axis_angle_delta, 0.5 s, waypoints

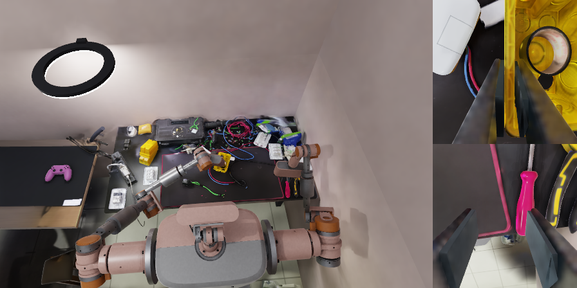R 397 -412 103, 0 0 -100, -16 -99 0, 36. L 529 -47 92, 27 -27 -93, -35 -92 17, 6. Camera -158 -16 1353, 55 -3 -84, -7 -100 -1

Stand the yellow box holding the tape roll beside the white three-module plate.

right position: 0.0 0.0 0.0; gripper: 3.5
left position: -0.2 0.7 1.8; rotation: -0.10 0.02 -0.99 1.4; gripper: 0.0
